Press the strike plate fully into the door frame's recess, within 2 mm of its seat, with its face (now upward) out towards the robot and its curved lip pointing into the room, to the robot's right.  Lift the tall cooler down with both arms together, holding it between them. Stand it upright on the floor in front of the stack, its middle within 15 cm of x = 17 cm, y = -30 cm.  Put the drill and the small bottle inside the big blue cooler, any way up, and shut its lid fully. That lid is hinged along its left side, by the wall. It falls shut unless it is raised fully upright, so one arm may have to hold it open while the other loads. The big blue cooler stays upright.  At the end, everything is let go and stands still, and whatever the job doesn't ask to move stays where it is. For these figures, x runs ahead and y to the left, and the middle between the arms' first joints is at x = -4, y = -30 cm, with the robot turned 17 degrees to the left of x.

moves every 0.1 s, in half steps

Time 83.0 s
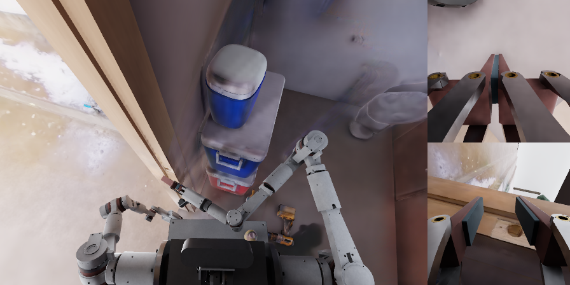C562 R451710320418520554474404496040e580680335 L440925304545587483413539471004e389768307

L493492513511520505540
L499496510507512504540
L497498509507512507540
L495498509510518507529
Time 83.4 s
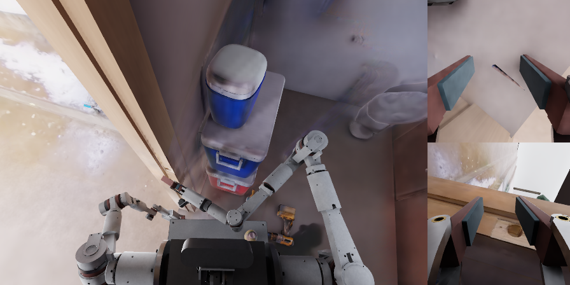C562 R451710320418520554474404496040e580680335 L438924307539591484408537484060e389765310

L499494510509514505516
L497496509509512505500
L499496507507514504500
L497496506506512505500
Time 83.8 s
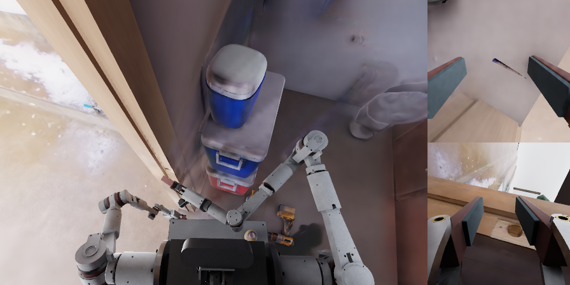C562 R451710320418520554474404496040e580680335 L437923309534593486406533496069e389763312

L496498507506510505500
L499498504506510503500
L497498506506510503500
L499498504504508504500
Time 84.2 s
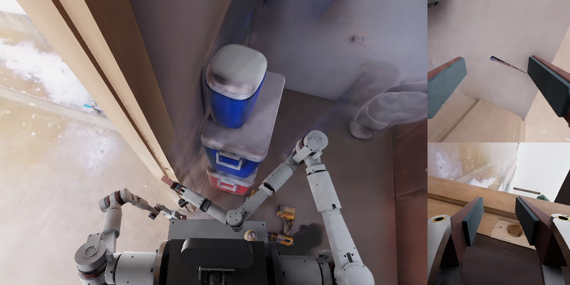C562 R451710320418520554474404496040e580680335 L437923310530595488405530504069e389761314

L499498504503508503500
L499498504504508501500
L499498504506508503500
hold
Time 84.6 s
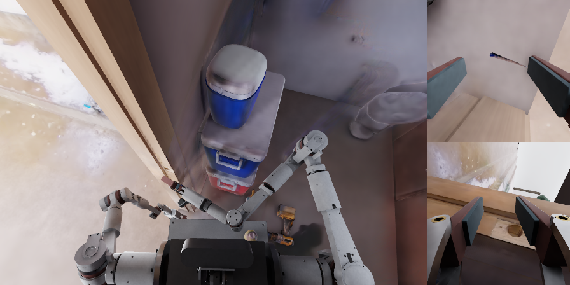C562 R451710320418520554474404496040e580680335 L437922310527596489405529511069e390761314

L500500503501504501500
L497500506503506503500
L499498504504508504500
L500498503506508503500
